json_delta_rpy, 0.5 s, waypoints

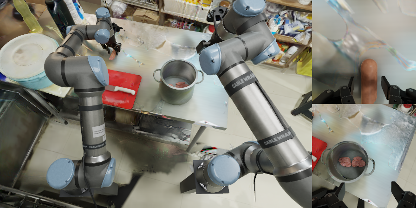R 456 -292 401, 30 7 -95, 21 -98 0, 88. L 807 224 25, 0 0 -100, -26 -96 0, 55. Camera -116 -42 1022, 46 -2 -89, -2 -100 1

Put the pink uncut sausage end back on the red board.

{"right": {"position": {"x": -0.2, "y": -0.1, "z": 0.2}}, "left": {"position": {"x": -0.9, "y": -0.1, "z": -0.6}, "grip": 0.23}}
